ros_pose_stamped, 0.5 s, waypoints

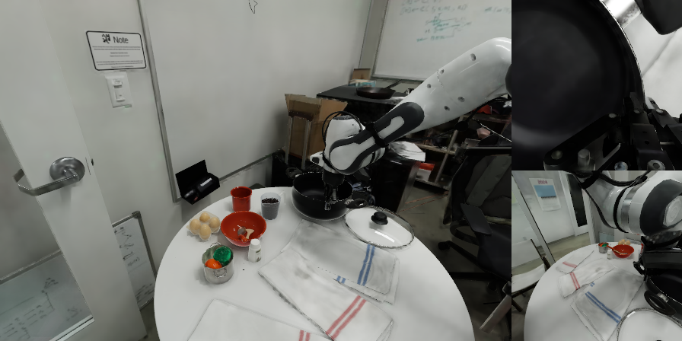R 686 -253 87, 1 -2 -100, -57 82 -2, 3. Camera 446 515 627, 53 -71 -46, -80 -61 1
pose: {position: {x: 0.6861, y: -0.2530, z: 0.0866}, orientation: {x: -0.301, y: 0.954, z: -0.009, w: 0.000}}
gripper: {position: 0.0034}

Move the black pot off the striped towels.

pose: {position: {x: 0.6966, y: -0.2615, z: 0.0863}, orientation: {x: -0.317, y: 0.948, z: -0.015, w: 0.005}}
gripper: {position: 0.0000}
